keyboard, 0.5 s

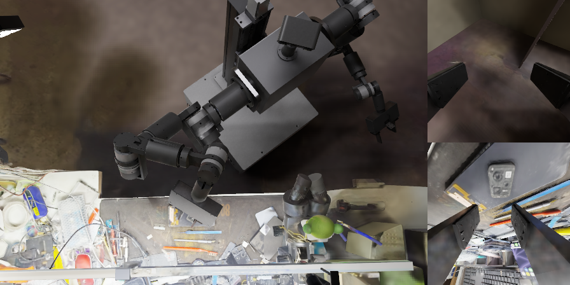R -88 1124 -52, -25 87 -42, 86 0 -51, 41. L 873 1618 340, 45 65 -62, -81 1 -58, 86. Base. Head -52 25. Camera 1181, 0 98 18, 100 0 0

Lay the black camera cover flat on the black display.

R> a85 r41 w80 i9 l6 x1
